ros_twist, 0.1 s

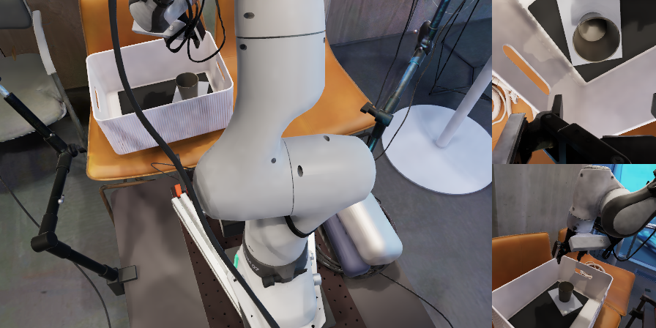R 672 57 202, 19 -15 -97, 51 86 -3, 87. Camera -288 136 940, 56 -15 -81, -27 -96 0

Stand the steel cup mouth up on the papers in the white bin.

twist: {linear: {x: -0.004, y: 0.001, z: -0.011}, angular: {x: 0.03, y: 0.00, z: -0.01}}
gripper: {position: 0.087}
